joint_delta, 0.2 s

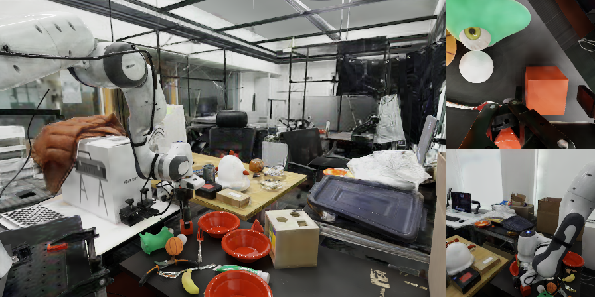R joints 24 65 3 -92 -11 160 53, 567 295 40, 2 1 -100, 33 95 1, 70. Camera 168 -561 545, 56 81 -20, 82 -57 -1

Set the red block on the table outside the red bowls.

R494399507418503470499501
